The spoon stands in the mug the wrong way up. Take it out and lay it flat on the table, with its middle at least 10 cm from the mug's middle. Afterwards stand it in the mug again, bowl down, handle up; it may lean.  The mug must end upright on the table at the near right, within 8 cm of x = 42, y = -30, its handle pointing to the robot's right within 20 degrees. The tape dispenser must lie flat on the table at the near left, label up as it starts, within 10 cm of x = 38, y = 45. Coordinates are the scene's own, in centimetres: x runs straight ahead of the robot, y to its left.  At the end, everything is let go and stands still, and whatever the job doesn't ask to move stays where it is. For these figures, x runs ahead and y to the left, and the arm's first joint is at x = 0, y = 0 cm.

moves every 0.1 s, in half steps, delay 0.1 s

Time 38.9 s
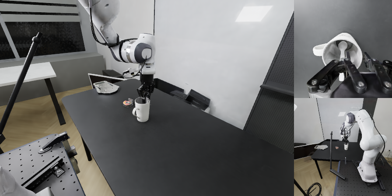C529 R500604425497600494561507579034e445472347

R508510515503502503466
R506510514503502503466
R507510512501500501470
R506510508500498500481
R503508506499498501491
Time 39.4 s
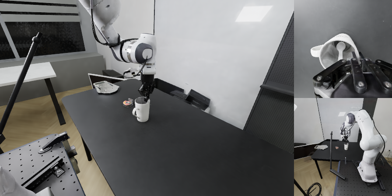C529 R501604426497600495562506578008e446473347

R499508501499498501495
R500508500499498501495
R500506500500498500495
R499506499
R499506499
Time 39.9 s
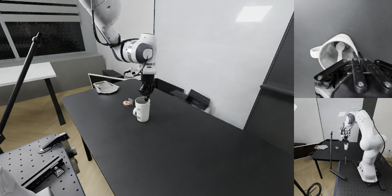C529 R501604427496600495562506578006e446474347

R499506499
R499506499
R499502499
R499496499
R499480499
R499464499
R499450499
R497436497
R497432494
R495432490
R495440485
R495450482
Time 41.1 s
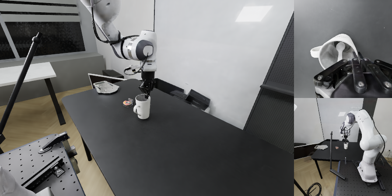C529 R501600429497600497562505578006e446473347

R497458480
R495462479
R495464479
R495466482
R495474485
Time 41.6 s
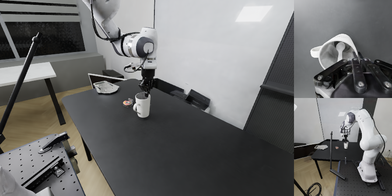C529 R501597429496600496562506578006e445471346

R495486487
R495498490
R497506494
R500508500
R504506504
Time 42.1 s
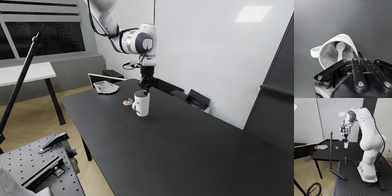C529 R500594426496600494562507578006e444468344

R507502507
R507502507
R506502508
R506502508
R505502510
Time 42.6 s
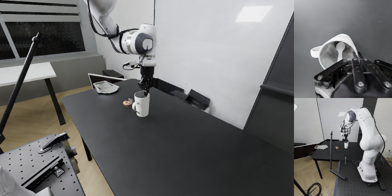C529 R500594426496600494562507578006e444468344

R503502508
R503502506
R503504506
R502504504
R502504504
R500504503
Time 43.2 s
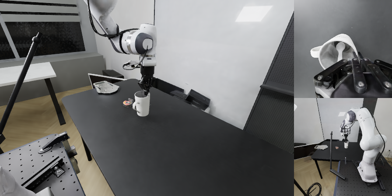C529 R501594426497600495562506579006e444468344

hold
hold
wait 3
R504498487499498501495
R509498473499494501495
R521498437499482501495
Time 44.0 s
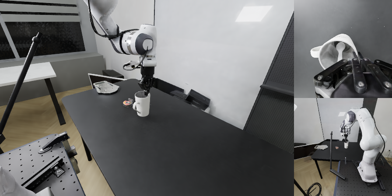C529 R501595427497600495561506579006e445468344

R529496401499470501495
R539492359500460503495
R541482330500454503495
R538476316502450504495
R532470311503446503495
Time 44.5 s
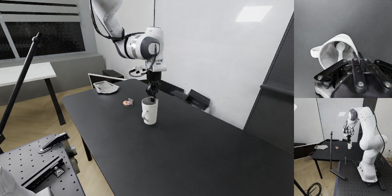C529 R511597410498600493545507589006e448464339

R526470314503446503495
R522472315503444503495
R521474317503444503495
R522476321503444503495
R524478322503444503495
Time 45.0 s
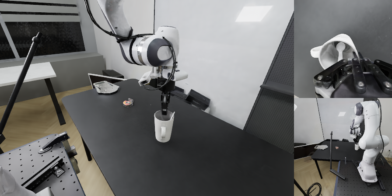C529 R521595380500600492517508598006e452454326

R525480324503444503495
R527484325503446503495
R530486328503446500495
R530488331503444500495
R531488332503444500495
